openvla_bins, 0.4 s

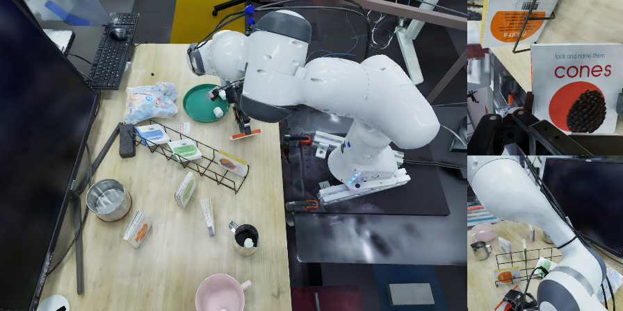R 42 -75 1113, 22 97 13, -16 -10 98, 85. Camera 972, 0 -50 -87

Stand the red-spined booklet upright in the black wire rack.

121 109 117 123 134 133 126
